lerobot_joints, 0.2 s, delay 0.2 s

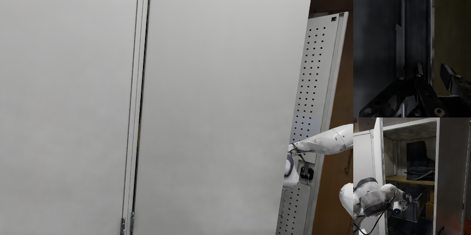R joints 92 -51 -92 -140 116 150 -90, 585 131 292, 71 70 0, 0 0 100, 31. Camera -128 998 658, 80 -60 -11, -59 -80 9
{"j1.pos": 91.6, "j2.pos": -50.7, "j3.pos": -91.9, "j4.pos": -140.2, "j5.pos": 116.3, "j6.pos": 149.8, "j7.pos": -89.6, "grip.pos": 36}

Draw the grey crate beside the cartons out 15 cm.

{"j1.pos": 91.9, "j2.pos": -50.7, "j3.pos": -92.2, "j4.pos": -139.7, "j5.pos": 116.5, "j6.pos": 149.8, "j7.pos": -89.6, "grip.pos": 36}
